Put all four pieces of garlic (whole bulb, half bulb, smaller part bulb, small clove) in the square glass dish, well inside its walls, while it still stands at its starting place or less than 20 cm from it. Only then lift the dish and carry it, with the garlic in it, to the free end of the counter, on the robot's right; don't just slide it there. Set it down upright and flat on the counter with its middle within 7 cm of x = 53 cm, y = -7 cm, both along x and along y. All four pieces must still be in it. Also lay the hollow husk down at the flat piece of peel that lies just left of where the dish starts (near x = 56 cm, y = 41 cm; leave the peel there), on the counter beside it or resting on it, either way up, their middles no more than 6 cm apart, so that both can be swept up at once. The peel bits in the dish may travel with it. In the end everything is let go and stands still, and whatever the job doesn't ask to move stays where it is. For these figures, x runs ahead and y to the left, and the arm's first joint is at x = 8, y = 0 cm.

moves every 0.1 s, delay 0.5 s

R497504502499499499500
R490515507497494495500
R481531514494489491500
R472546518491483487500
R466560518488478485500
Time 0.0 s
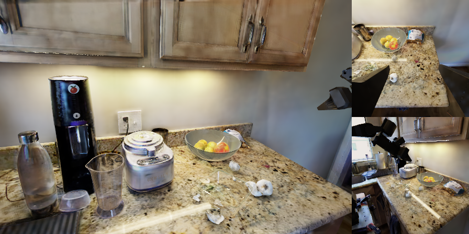C518 R631532396472563573593499537086

R463571515487475484500
R462579510487473485500
R464583503486472486500
R468582496486472488500
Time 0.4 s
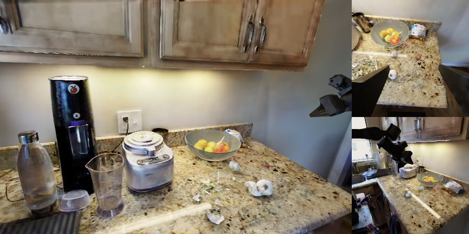C518 R626541399471570566589493546086

R474576490488474490500
R480566487490478492500
R486550488492484495500
R492530493495490497500
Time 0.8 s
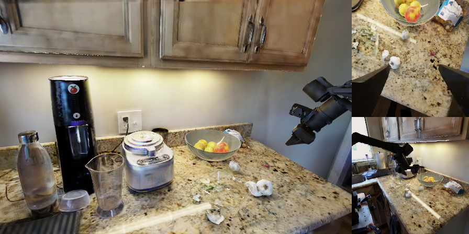C518 R612570404469586540565488575086

R497511498498496499500
hold
hold
hold
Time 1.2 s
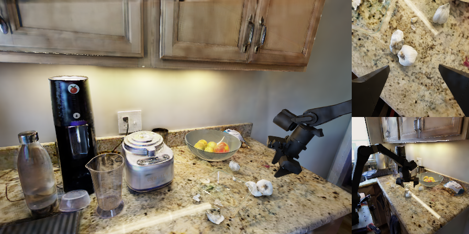C518 R603600400472595514535496594086

R499498501
hold
hold
hold
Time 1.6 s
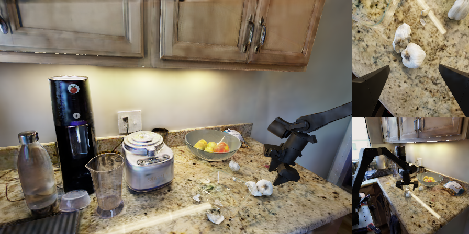C518 R602605398473596509529499596086

hold
R498506500499500500495
R496511501499500499495
R496514502498499499500
R495514502498499499500
R497513502498500499500
R497513501498500498500
R495513502498500499500
R496515502497500499500
R496516501497499498500
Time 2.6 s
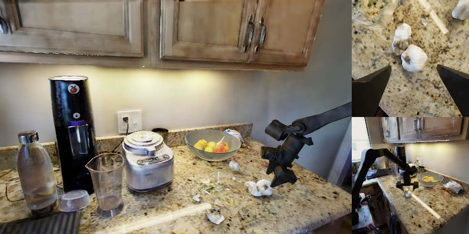C518 R600609399474596507529500596080

R496512502
R498509500
R499507502
R500504501500500500495
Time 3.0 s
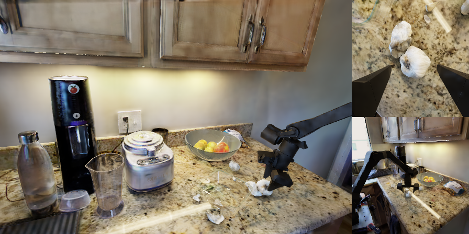C518 R599614399475597504528503596080

R500502500499500500495
R500501501500500500490
R500501499500500500490
R500500499500500500490
